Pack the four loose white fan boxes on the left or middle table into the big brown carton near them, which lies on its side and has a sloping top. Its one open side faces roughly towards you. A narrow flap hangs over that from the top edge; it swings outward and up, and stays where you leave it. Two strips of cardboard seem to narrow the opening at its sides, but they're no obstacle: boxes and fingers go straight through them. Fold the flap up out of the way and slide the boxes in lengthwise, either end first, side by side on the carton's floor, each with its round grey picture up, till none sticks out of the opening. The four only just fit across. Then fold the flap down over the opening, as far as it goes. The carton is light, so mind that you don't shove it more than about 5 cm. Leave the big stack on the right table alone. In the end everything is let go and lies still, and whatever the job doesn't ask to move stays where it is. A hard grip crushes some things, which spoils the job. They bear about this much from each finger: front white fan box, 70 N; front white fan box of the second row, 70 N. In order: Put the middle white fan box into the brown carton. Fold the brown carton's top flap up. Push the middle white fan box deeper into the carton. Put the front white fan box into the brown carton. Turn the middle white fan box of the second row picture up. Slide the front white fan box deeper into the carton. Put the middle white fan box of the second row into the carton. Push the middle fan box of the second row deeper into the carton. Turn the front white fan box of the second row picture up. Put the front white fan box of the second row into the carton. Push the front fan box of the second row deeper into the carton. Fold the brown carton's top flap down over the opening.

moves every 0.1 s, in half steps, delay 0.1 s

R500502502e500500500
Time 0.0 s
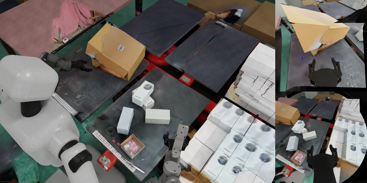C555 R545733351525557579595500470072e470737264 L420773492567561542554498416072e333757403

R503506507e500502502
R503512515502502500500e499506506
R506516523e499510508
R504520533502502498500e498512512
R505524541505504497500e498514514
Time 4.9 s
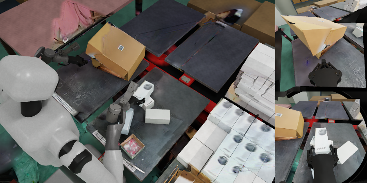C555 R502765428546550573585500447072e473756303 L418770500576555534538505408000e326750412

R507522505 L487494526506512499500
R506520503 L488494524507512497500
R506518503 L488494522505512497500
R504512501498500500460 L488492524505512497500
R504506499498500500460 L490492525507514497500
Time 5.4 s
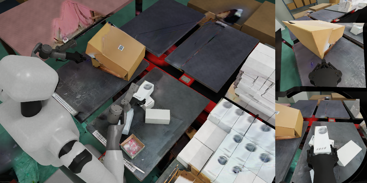C555 R503770429546551573585500447064e473756303 L415768506581552528527509404000e324746418

R502500498500500500460 L492492523507514497500
R502500498500502500460 L492490523506512499500
R502500498500502500460 L492486521505512497500
R502500500500500500460e511496498 L492484521505512497500
R500490500e510496502 L494484521507512497500
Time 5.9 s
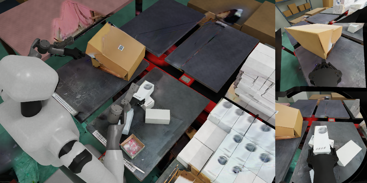C555 R503770429546551573584500446061e473756303 L413765511585548521516514402000e324742424

R500480500 L497482520507512497500
R495472503 L497480518505512497500e492468531
R495468507 L497478516505512497500e490464533
R490470510 L495482517506510501500
R488470510 L500480514504510499500
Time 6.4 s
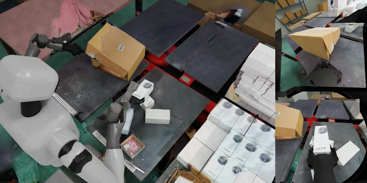C555 R502766430546552572584499446061e473756305 L412760515588545514506518402000e323736431

R484474511 L502476513505510497500
R481476513 L502476513503508496500e498470524
R482484511 L503480509502506498500e490466521
R486488508 L499490508
R491492506 L501494504502504500500
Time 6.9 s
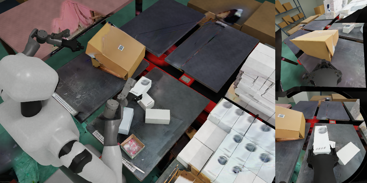C555 R499762432546551572584500446061e472757309 L413755517590543509500521402000e324730436

R493492507e511496508 L501492504
R493492507e513496506 L499492504e492478511
R495492505 L500492502502502500500e488474510
R495494505 L497500504
R493494505
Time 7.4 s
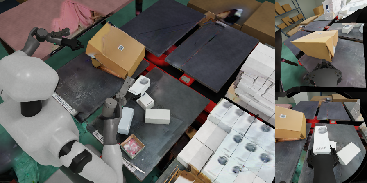C555 R497761433546551572584500446061e472757310 L413754518590543508498522403000e323727437

R491496505
R491496505 Le491482505
R493494507 Le489480504
R493494505 L496504499
R495494503e509496506
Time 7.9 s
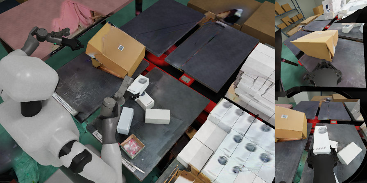C555 R495760434546551572584500446061e472757311 L413754518590543508498522403000e322725438

R498496502e512496502
R502494502
R502496500
hold
hold
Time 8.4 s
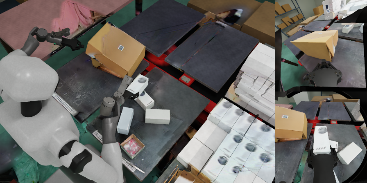C555 R495760434546551572584500447060e473757312 L413754518590543508498522403000e322725438

hold
hold
L516504493501504496500
L531508487501508492500
L533510484499506494500
L529508487
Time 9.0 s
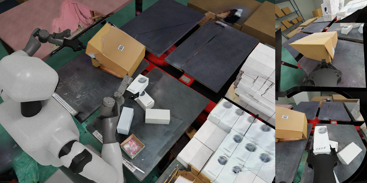C555 R495760434546551573584500446060e473757312 L416755516591540505496523403000e323726438

L522506490
L518506489500502500500e497492504
L503504474e475482492
L489502459
L486492443
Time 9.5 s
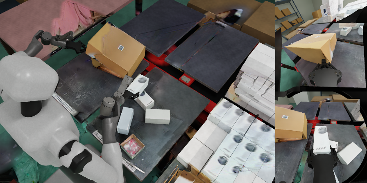C555 R495760434546551573584500446060e473757312 L420755510592539505495523403000e320725436

L491480433
L495484450
L498472455
L498450453
L510430457
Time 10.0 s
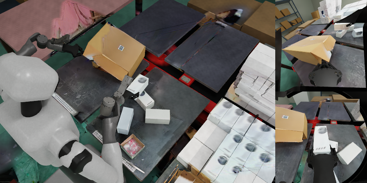C555 R495760434546551573584500446060e473757312 L419748498592539505495523403000e310718431

L518428469
L532424491
L539426507
L545436530
L547446547
